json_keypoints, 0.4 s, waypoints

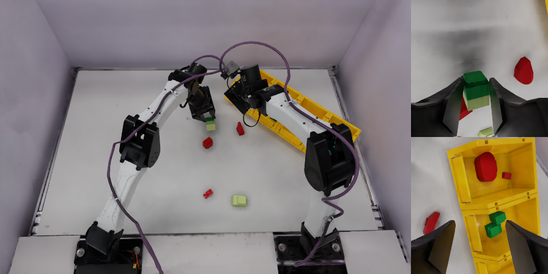R 488 -149 146, 72 8 -69, 52 -72 46, 66. L 471 -7 49, 22 -36 -91, 15 -91 39, 35. Camera -149 25 952, 51 -2 -86, -2 -100 1
{"right": {"points": [401.3, -159.3, 228.5, 465.6, -118.4, 126.4, 510.4, -179.9, 165.9]}, "left": {"points": [445.3, 36.4, 157.4, 475.6, -31.6, 59.4, 467.4, 18.3, 37.7]}}

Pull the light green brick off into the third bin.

{"right": {"points": [273.1, -117.0, 242.9, 332.7, -46.6, 154.9, 385.0, -108.8, 182.6]}, "left": {"points": [399.2, 46.9, 209.8, 398.8, -14.4, 106.2, 386.7, 0.0, 99.6]}}
